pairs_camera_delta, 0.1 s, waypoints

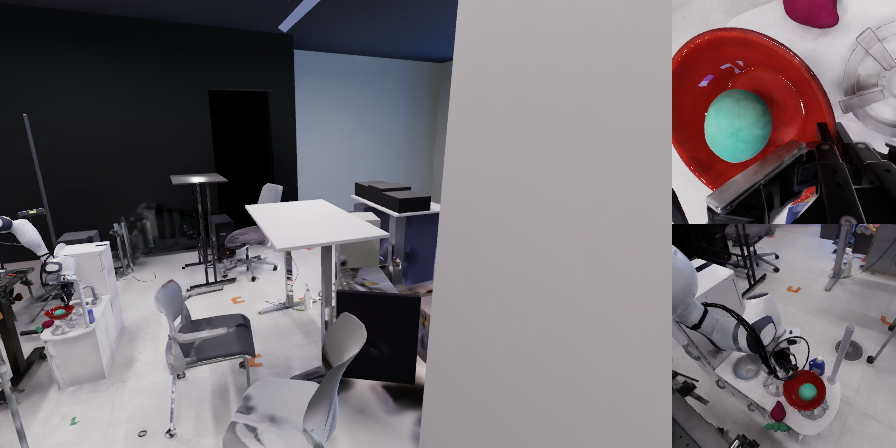R -1849 563 2315, 5 99 -10, -15 10 98, 7. Camera 1276, 0 -96 -26

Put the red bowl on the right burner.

position x=+5 y=+15 z=-37 rotation rx=+1.0 ry=-8.6 rz=-2.0 grip=-7
